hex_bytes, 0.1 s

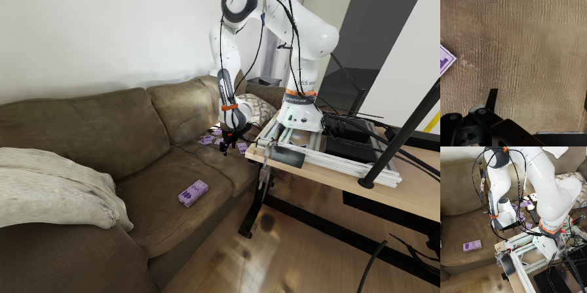R 57 544 754, 8 100 1, -62 5 -78, 88. Camera 779, 0 56 83, 100 0 0

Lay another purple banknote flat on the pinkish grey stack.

77A6C2822815806997000
